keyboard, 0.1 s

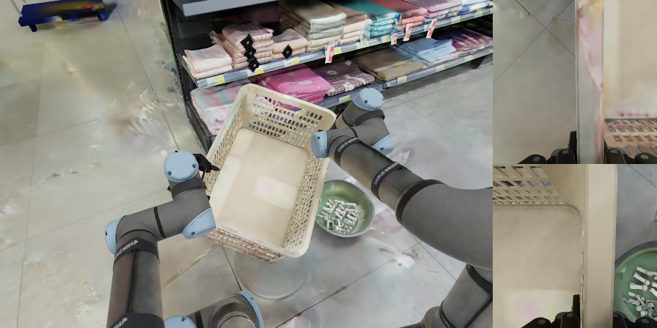R 304 722 719, -14 94 30, 93 23 -28, 18. L -195 723 484, -13 94 33, 93 23 -28, 20. Camera 1107, -1 75 66, 100 1 0

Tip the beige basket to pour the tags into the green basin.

R> a4 f5 k1 x18 L> a3 f5 s2 k1 x20
